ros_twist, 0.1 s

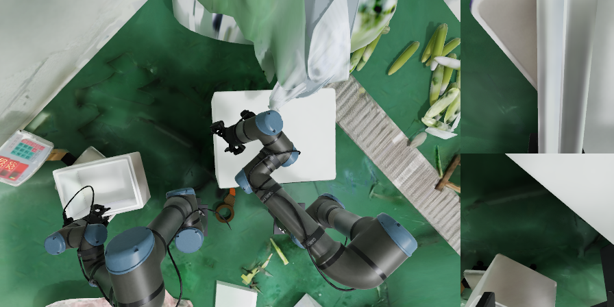R 403 136 462, -23 44 -87, -71 -68 -16, 87. L 51 643 249, 5 -21 -98, 98 22 0, 24. Camera 448 199 1441, -9 -11 -99, 2 -99 11

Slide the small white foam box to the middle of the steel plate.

right_twist: {linear: {x: 0.000, y: 0.000, z: 0.000}, angular: {x: 0.00, y: 0.00, z: 0.00}}
right_gripper: {position: 0.088}
left_twist: {linear: {x: 0.002, y: 0.011, z: -0.006}, angular: {x: -0.01, y: 0.00, z: 0.70}}
left_gripper: {position: 0.000}
